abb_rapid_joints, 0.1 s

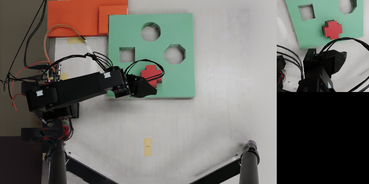R joints -15 3 -1 82 -116, 132 33 78, 11 3 -99, 98 -19 10, 52. Camera 170 -44 542, -6 15 -99, 100 -1 -6
MoveAbsJ [-14.7,3.3,-0.8,81.9,-115.7], vmax, fine, tool0;
g_MoveTo 51.8;

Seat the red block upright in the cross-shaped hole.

MoveAbsJ [-11.7,-0.8,3.2,80.5,-115.6], vmax, fine, tool0;
g_MoveTo 52.7;
